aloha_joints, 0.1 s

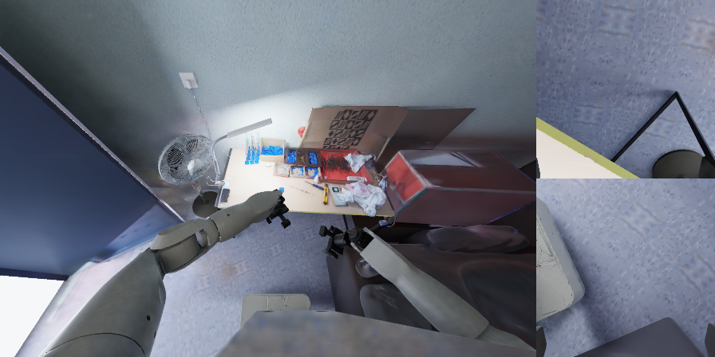R joints 8 -44 27 98 6 -32 44, 386 -236 137, 16 38 -91, 91 -42 -1, 89. L joints 41 21 -78 -67 -43 -7 67, 534 15 120, 0 -1 -100, -54 84 -1, 89. Torso joints -65. Base. Camera 162 59 984, 60 0 -80, 0 -100 0
[0.721, 0.363, -1.354, -1.176, -0.758, -0.117, 1.168, 0.99, 0.147, -0.775, 0.480, 1.709, 0.111, -0.558, 0.766, 0.99, -0.065, 0.000, 0.000, 0.000]

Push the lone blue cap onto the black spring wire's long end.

[0.720, 0.364, -1.353, -1.176, -0.757, -0.117, 1.168, 0.99, 0.147, -0.775, 0.480, 1.709, 0.111, -0.558, 0.765, 0.99, -0.065, 0.010, -0.004, 0.000]
